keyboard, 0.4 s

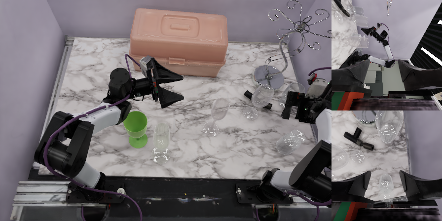R 533 815 442, 14 79 59, 98 -3 -19, 90. L 65 650 449, 97 -8 24, -11 -98 14, 91. Camera 936, 3 87 49, 100 -3 0

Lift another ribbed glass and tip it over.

R> d14 f20 w30 i14 q2 l2
